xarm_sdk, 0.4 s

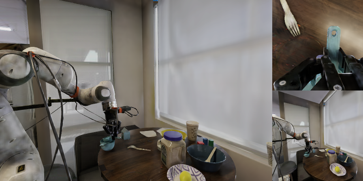R 386 209 92, 8 -20 -98, -89 -46 2, 21. Camera 165 -555 427, 44 90 -7, 90 -44 -2
arm.set_servo_cartesian([386.1, 209.4, 91.8, 178.9, -12.5, -62.1])
arm.set_gripper_position(202)

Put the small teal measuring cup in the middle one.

arm.set_servo_cartesian([383.8, 207.0, 71.9, 179.7, -13.0, -63.2])
arm.set_gripper_position(0)
